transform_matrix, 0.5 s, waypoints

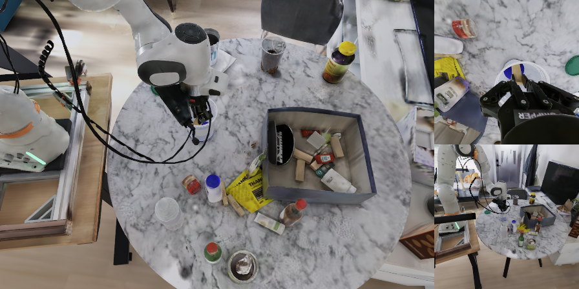R 468 64 104, 0 -1 -100, -50 87 -1, 25. Camera 489 -434 880, 4 45 -89, 100 -7 0
matrix: -0.866 -0.499 -0.004 0.468 -0.499 0.866 -0.010 0.064 0.009 -0.007 -1.000 0.104; gripper: 0.025

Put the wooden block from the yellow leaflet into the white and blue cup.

matrix: -0.866 -0.501 -0.005 0.471 -0.501 0.866 -0.005 0.067 0.007 -0.002 -1.000 0.101; gripper: 0.040
